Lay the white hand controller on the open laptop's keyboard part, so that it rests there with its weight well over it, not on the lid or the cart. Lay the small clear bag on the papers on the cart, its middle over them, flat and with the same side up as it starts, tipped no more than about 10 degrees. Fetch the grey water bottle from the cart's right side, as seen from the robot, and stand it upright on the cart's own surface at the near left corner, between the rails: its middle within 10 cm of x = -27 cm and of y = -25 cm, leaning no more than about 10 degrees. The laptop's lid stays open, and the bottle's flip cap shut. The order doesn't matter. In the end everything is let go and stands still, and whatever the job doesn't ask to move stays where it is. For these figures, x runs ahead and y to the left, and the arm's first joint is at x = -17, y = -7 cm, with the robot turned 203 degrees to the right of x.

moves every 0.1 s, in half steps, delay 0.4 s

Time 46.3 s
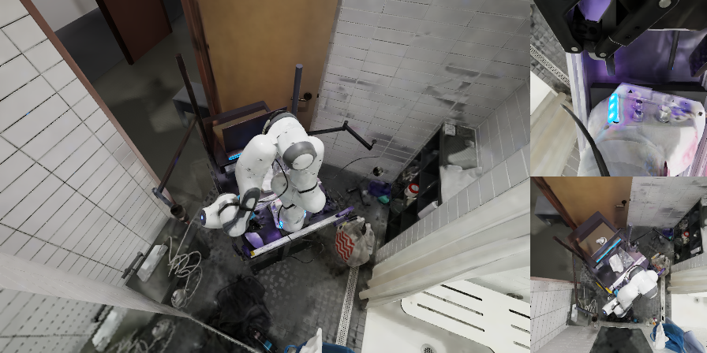C557 R495787368569568523538493408077e521650383

R486494460494556519500
R481494464495556521500
R478498474497556520500
R474500480501556521500
R470504487503556520500
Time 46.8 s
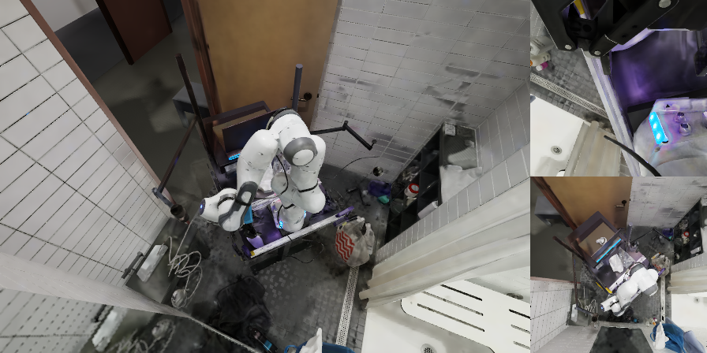C557 R493788359568573500508493401081e523650387

R468508492507556521500
R466514501509554520500
R464520506514554521500
R464528513517552519500
R466534518519548519500
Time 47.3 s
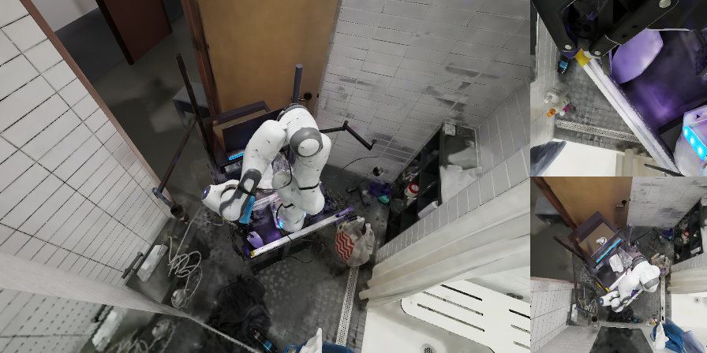C557 R486788355556580481476494403081e531651395

R478528516515534514500
R489532512514526510500
R496534512512518509500
R498536511512516509500
R501534510511514507500
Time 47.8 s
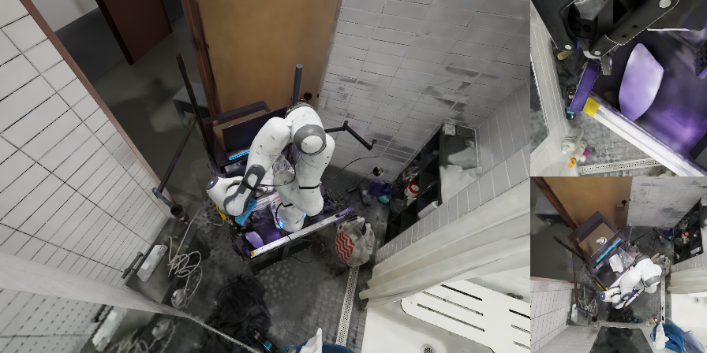C557 R478792357540588473447498415081e535651398

R501532510510512505500
R501530508508510506500
R501528508508510506500
R503528508508508506500
R504524505508506504500
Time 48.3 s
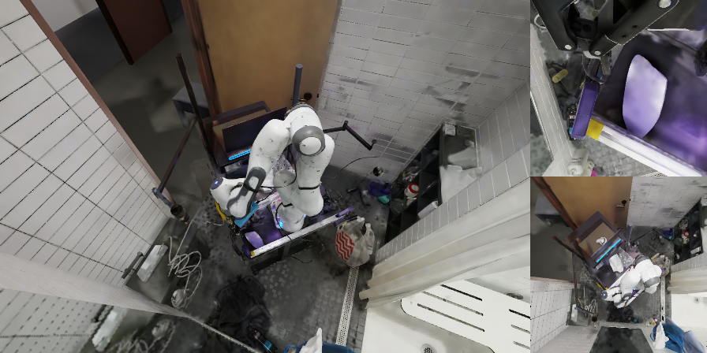C557 R476797358533591473437500422081e534651396

R505518502505504502500
R504512501
R504508499
R503506497
R503506497
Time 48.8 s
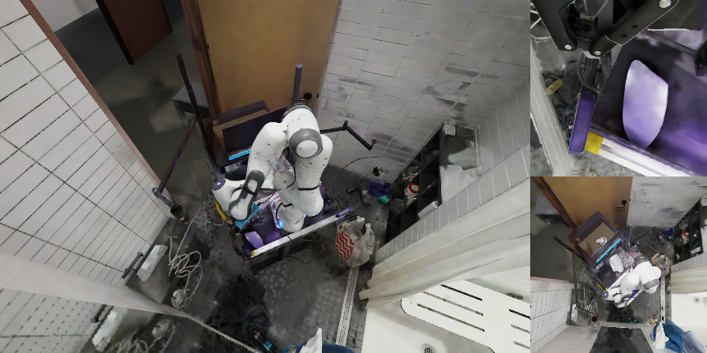C557 R475800359530592475433501425081e531651394

R506506498
R506506500
R504502501
hold
hold
